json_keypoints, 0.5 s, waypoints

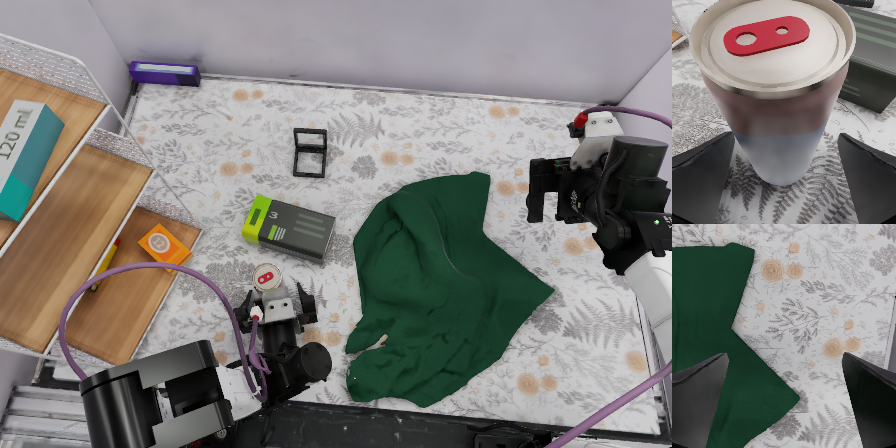R 413 -306 202, 72 0 -70, 14 -98 15, 92. L 249 168 37, 95 27 -16, 27 -96 1, 87. Camera 54 50 854, 39 2 -92, 8 -100 2
{"right": {"points": [326.6, -305.3, 285.7, 404.9, -250.9, 193.7, 420.3, -360.5, 210.1]}, "left": {"points": [134.6, 136.5, 56.4, 263.2, 116.9, 37.6, 234.3, 220.0, 37.0]}}

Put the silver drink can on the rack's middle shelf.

{"right": {"points": [326.7, -305.2, 285.7, 405.0, -250.9, 193.9, 420.3, -360.5, 210.3]}, "left": {"points": [133.7, 137.7, 55.7, 254.8, 144.7, 35.8, 240.4, 195.6, 36.4]}}
